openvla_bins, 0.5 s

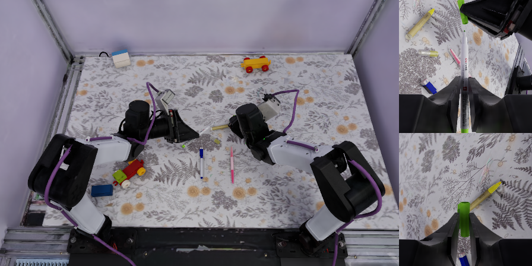R 117 -44 1037, -7 -47 88, 73 57 36, 14. L -18 0 990, 90 -18 39, 41 9 -91, 9. Camera 978, -3 -50 -87

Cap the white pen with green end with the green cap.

113 128 122 126 132 169 0 128 127 127 129 128 127 0
